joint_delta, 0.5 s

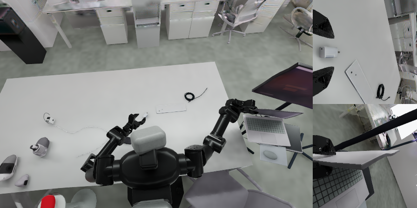R joints -31 -34 -28 -63 -43 5 -71, 360 -855 283, -18 -90 -40, -91 30 -28, 6. L joints -8 36 -33 -114 36 35 7, 493 61 108, 71 -49 -50, -57 -82 0, 62. Camera -107 -37 1415, 48 -3 -88, -9 -100 -2

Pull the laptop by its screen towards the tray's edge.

R508532476456531520486494 L500500500500500500500501
